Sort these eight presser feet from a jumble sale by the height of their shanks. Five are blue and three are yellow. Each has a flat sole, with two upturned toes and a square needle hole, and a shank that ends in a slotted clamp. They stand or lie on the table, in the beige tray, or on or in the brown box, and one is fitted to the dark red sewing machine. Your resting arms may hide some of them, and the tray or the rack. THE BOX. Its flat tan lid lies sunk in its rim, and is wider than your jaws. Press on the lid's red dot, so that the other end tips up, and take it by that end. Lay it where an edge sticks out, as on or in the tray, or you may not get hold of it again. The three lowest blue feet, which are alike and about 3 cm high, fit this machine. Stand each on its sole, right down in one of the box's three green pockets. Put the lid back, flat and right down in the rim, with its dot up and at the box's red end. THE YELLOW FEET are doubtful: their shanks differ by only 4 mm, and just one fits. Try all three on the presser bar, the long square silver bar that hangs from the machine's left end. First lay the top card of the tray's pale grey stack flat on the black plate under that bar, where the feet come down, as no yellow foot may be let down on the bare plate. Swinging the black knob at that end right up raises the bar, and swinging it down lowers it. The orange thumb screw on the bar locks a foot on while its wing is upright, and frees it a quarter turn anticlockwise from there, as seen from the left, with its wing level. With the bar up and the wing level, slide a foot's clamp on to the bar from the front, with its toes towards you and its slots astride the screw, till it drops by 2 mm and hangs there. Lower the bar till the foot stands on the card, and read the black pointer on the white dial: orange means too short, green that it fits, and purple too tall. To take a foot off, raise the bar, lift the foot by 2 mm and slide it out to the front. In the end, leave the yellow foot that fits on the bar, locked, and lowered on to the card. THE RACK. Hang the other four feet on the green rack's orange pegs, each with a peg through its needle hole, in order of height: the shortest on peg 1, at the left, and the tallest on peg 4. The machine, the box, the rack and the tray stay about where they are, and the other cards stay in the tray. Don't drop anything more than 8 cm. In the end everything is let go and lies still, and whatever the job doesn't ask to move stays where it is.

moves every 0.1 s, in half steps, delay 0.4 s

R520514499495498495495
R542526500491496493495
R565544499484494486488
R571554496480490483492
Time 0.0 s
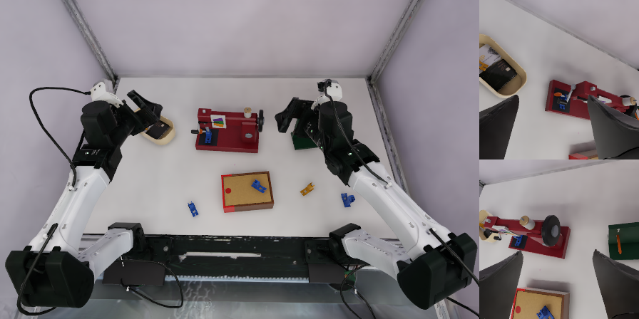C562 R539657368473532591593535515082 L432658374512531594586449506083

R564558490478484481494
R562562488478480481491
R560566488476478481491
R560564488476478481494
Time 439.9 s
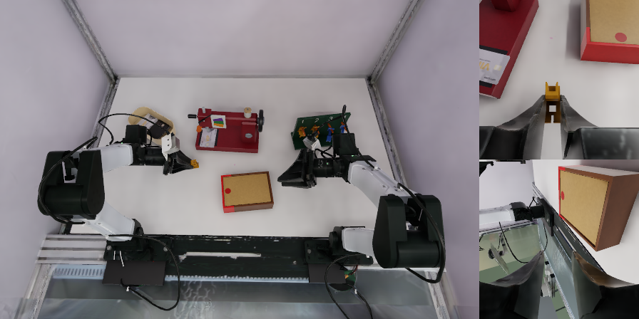C562 R532689331410539518540591503030 L461703354592534519521498402014

L499484568508420499490
L495486568508420499490
L491488565508418499490
L485490567510416499490
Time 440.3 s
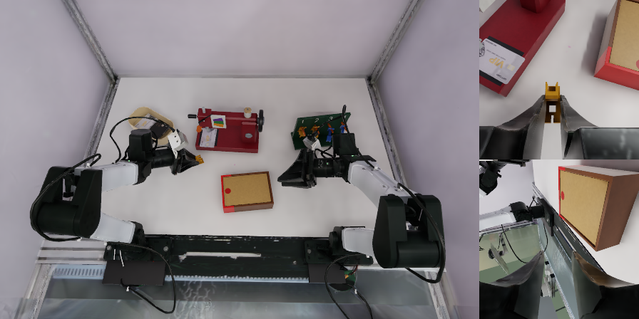C562 R532689331410539518540591503030 L465703358584537540545496411014

L483490564510416499490
L479496564510414499490
L476504561510414499490
L475502563510414497490
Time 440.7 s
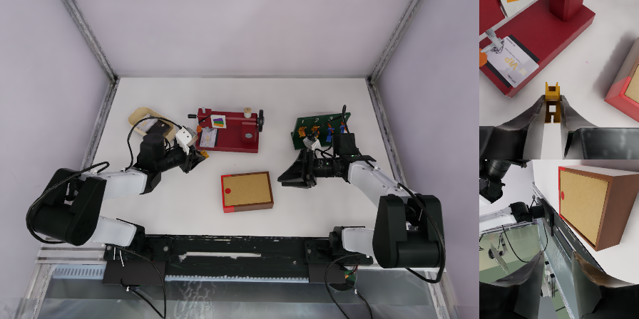C562 R532689331410539518540591503030 L469702363569539561567496426014

L478490570517414496490
L482478576521414495490
L482478574521416493490
L474478569519430493490
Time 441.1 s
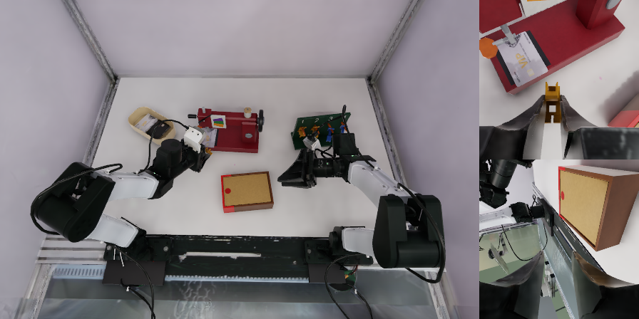C562 R532689331410539518540591503030 L471707366548543576585498448014

L467480562517446494490
L464482554515460496490
L468486542512468498490
L470490540512474500490
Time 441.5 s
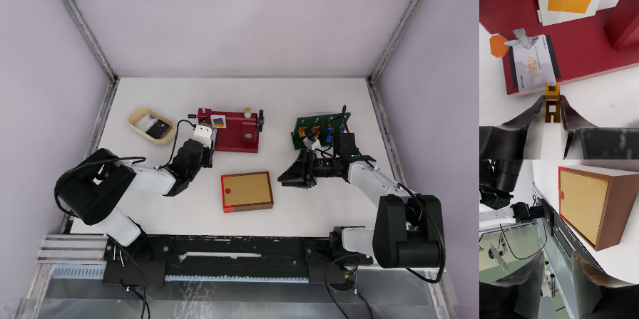C562 R532689331410539518540591503030 L474707373524541588597500474014

L471492538510476499490
L470492540510478499490
L472490543510480499490
L473490537510482499490
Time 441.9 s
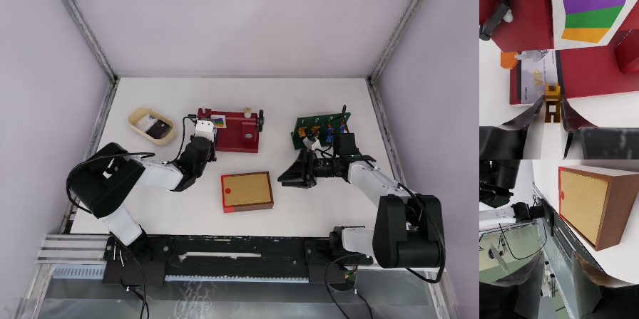C562 R532689331410539518540591503030 L474706377517539591598499482014

L474490531510482499490
L477492523510484499490
L479492521510486499490
L479492521510486499490
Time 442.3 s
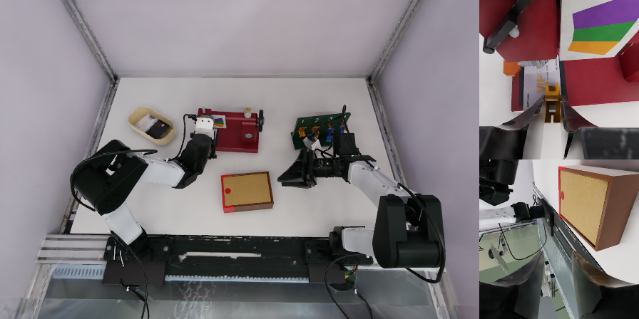C562 R532689331410539518540591503030 L473706380515539591599499485014

L479492521510486499490
L479488521510486499490
L485484518510488499490
L492482513508492499490
L499486508506496499490
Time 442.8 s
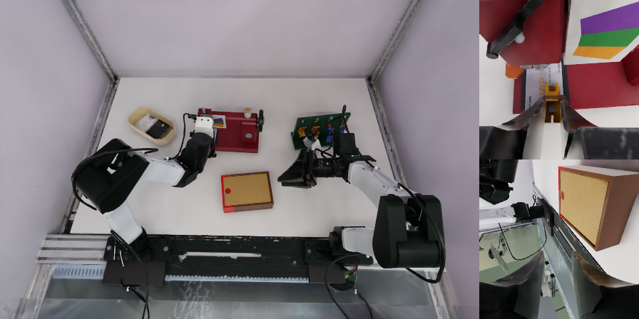C562 R532689331410539518540591503030 L472707381513539591599500486014

L500494502
hold
L500504498
L501506496
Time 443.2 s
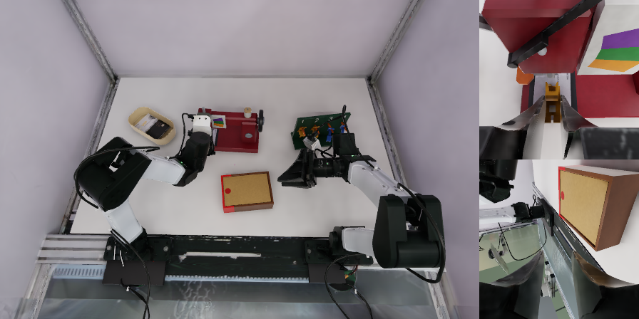C562 R532689331410539518540591503030 L470705383508535593600499491014

L501506496
L501506496
L501506496
L501504496
L501504496
L501506496
L500504498
L500504500
L500504502
L501504504
L499504506
L499502508
L499500508
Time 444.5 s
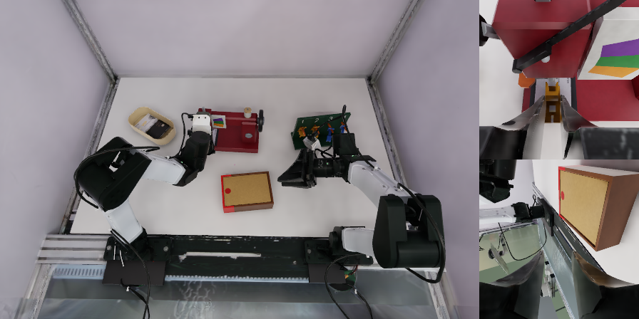C562 R532689331410539518540591503030 L470704383508534594600499492014

L501498508
L503496508
L503496508
L503494508
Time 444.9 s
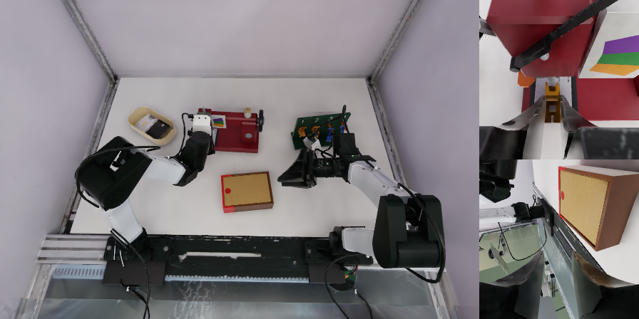C562 R532689331410539518540591503030 L470705383508535593600500491014

L501496506
hold
hold
hold
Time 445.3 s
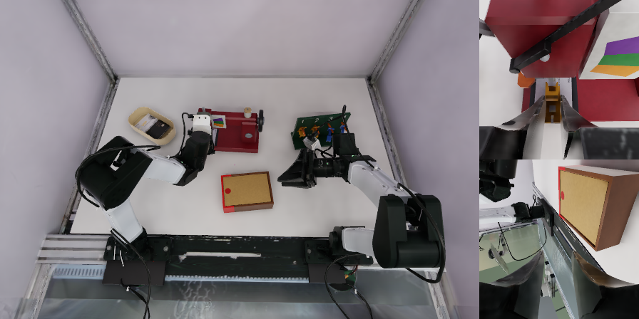C562 R532689331410539518540591503030 L470705384508535593600500491014

L500502500
L500502502
L499500504
L499500506
L501498506
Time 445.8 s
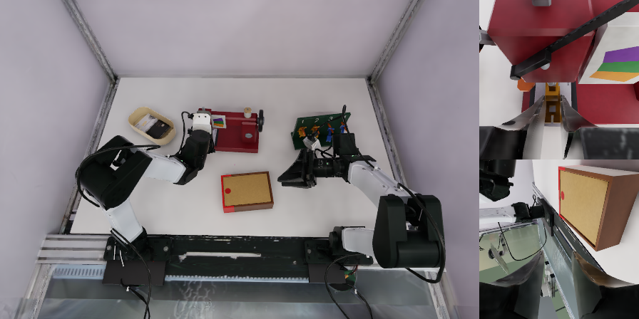C562 R532689331410539518540591503030 L470705385509535593600499491014

L501498508
L503498508
L501500510
L501502510
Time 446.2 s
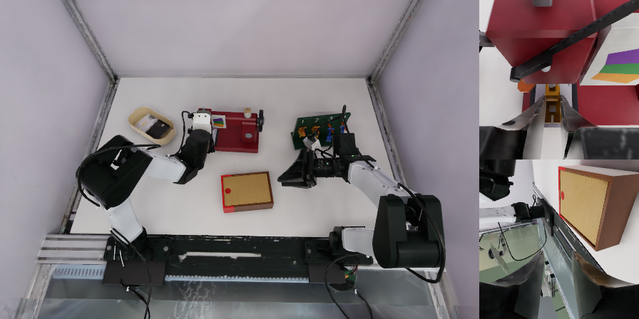C562 R532689331410539518540591503030 L470705385508535593600499491014

L500502512
L501502508
L499502504
hold
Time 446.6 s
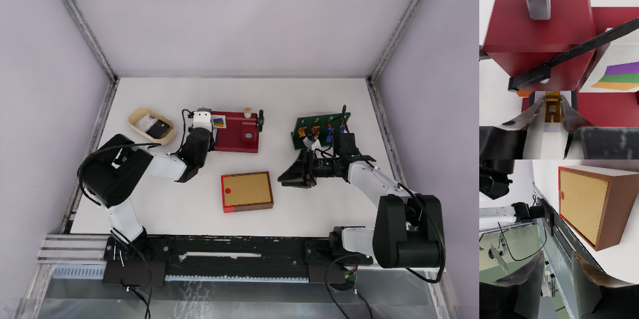C562 R532689331410539518540591503030 L470705387508535593600499491014

hold
L502500500
L502502498
L502502498500500498514
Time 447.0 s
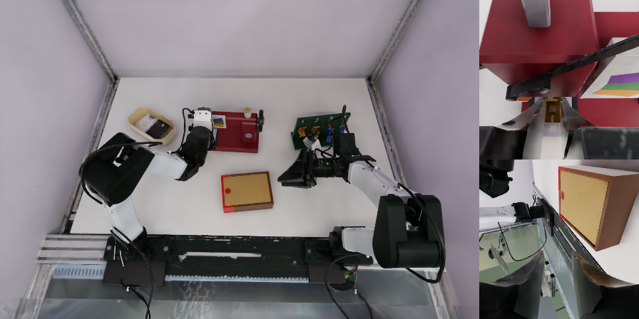C562 R532689331410539518540591503030 L470705388508535593600500491014

L502502500500500498509
L502502500500500498508
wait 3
L502496482
L501494464
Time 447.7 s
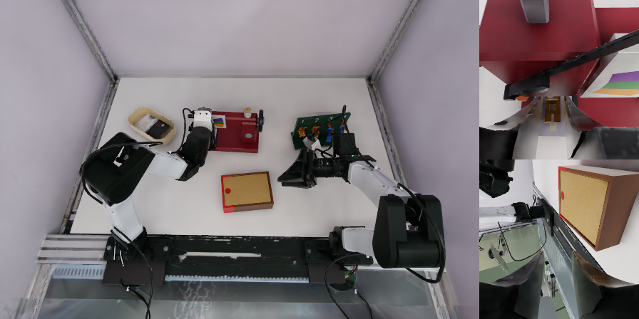C562 R532689331410539518540591503030 L470706388508535593600500491023

L499490447
L494486437
L496478439
L493482449
L488492454
L486500458
L487502460
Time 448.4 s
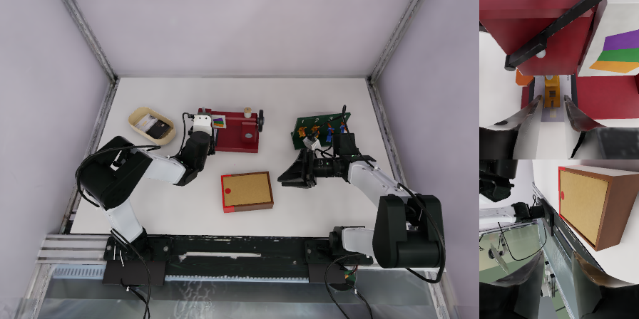C562 R532689331410539518540591503030 L471705382510535593599500489023

L487500462
L487502462
L487502462
L486504466
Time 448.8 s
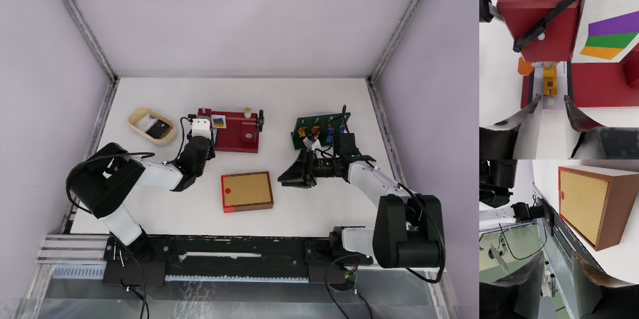C562 R532689331410539518540591503030 L471703378510534594599499490023

L488506472
L487508476
L487508478
L489508478
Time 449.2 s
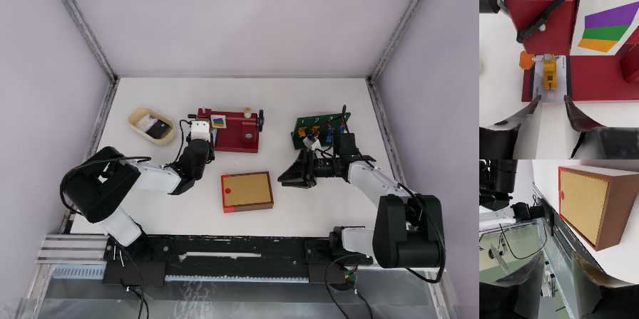C562 R532689331410539518540591503030 L471702375510533594599498490023

L489508478
L490506483
L493504491
L496502497
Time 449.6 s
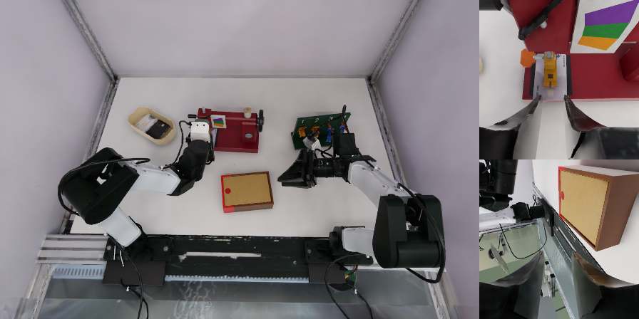C562 R532689331410539518540591503030 L470702374509534594600499491023

hold
hold
hold
hold
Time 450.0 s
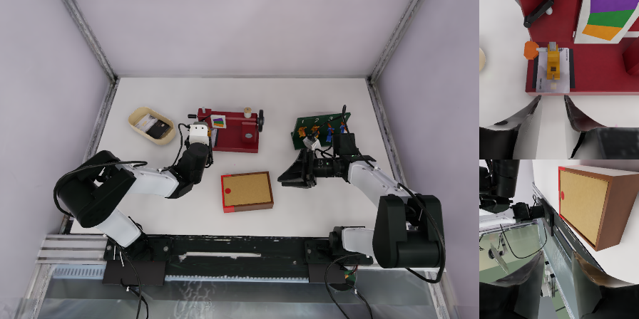C562 R532689331410539518540591503030 L469703372508534594600499492023

L490494511506498489491
L479488521511494479491
L469478532517492466486
L468464546524492455491
L471456553529492447489
L477456551530494445500
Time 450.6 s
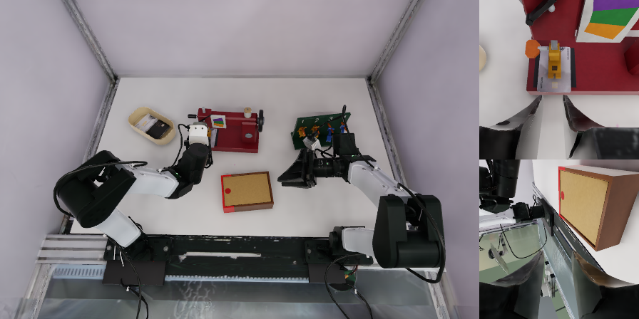C562 R532689331410539518540591503030 L468703372508534594600498493015

L491466539524500459500
L501472538518502470500
L511476540513506480500
L509484536508506487500
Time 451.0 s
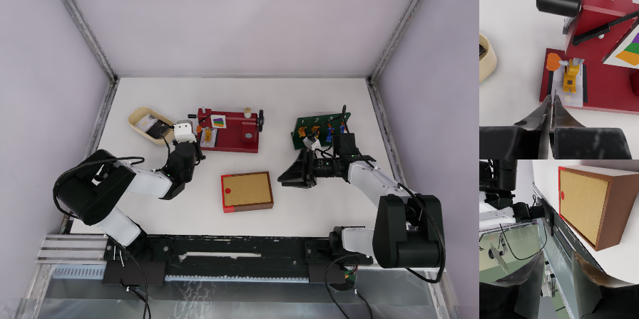C562 R532689331410539518540591503030 L460700378505524597598479500000

L509486540507504491500
L512482542507504493500
L514484542507504493500
L511486538507504495500
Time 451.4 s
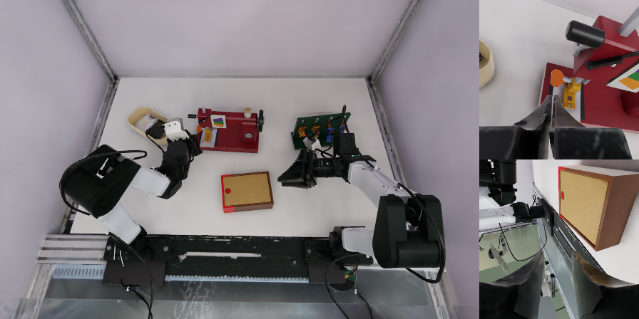C562 R532689331410539518540591503030 L459699381506520598595469500000

L510494532507504495500
L508500527507504495500
L508502527509504495500
L508492527511504495500
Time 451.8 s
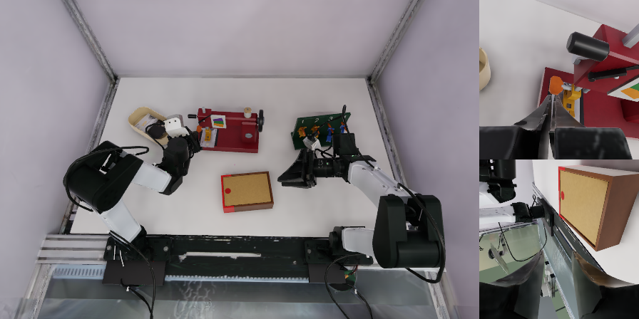C562 R532689331410539518540591503030 L460699384506519598595468500000

L507484525511504493500
L507476525511502493500
L507476523511502495500
L507480523509502495500
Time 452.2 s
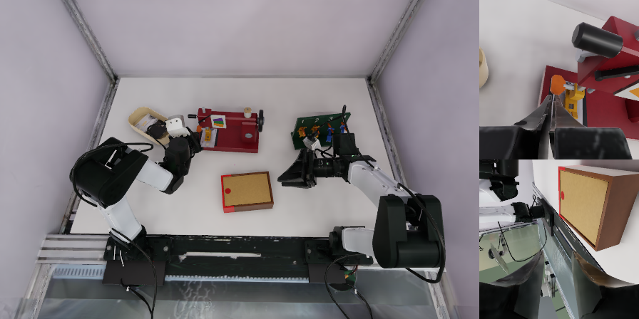C562 R532689331410539518540591503030 L460702385507520598595468500000

L507480523509502495500
L506484519508502497500
L503492510
L502498502
